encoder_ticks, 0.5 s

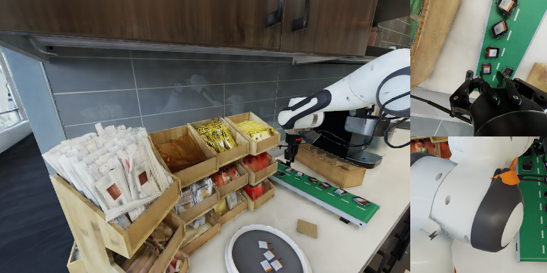R joints -25 28 -3 -93 2 122 -41, 608 -311 94, 1 0 -100, -20 98 0, 45. Camera 167 491 528, 81 -49 -32, -53 -85 -4
1769,2361,2013,987,2075,3440,1585,45

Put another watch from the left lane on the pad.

1578,2295,2256,811,1992,3620,1826,46
